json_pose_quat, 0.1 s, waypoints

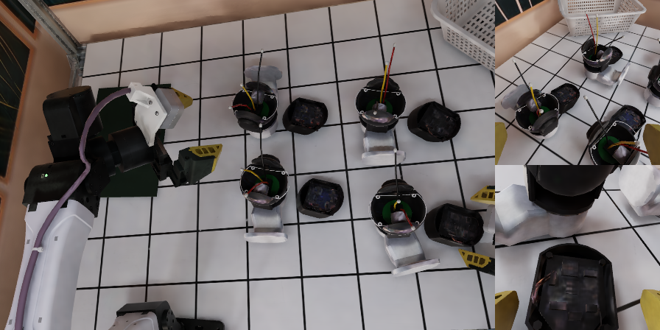R 214 -215 46, 32 83 -45, 94 -25 22, 84. L 301 207 261, 52 -74 -43, -82 -58 0, 91. Camera -10 -20 877, 36 22 -91, 8 -98 -20
{"right": {"position": [0.214, -0.215, 0.046], "rotation": [0.239, -0.638, -0.565, -0.465], "gripper": 0.084}, "left": {"position": [0.301, 0.207, 0.261], "rotation": [0.245, 0.750, -0.388, 0.476], "gripper": 0.091}}

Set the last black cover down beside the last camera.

{"right": {"position": [0.224, -0.224, 0.079], "rotation": [0.230, -0.646, -0.540, -0.488]}, "left": {"position": [0.301, 0.206, 0.261], "rotation": [0.250, 0.749, -0.388, 0.476], "gripper": 0.092}}
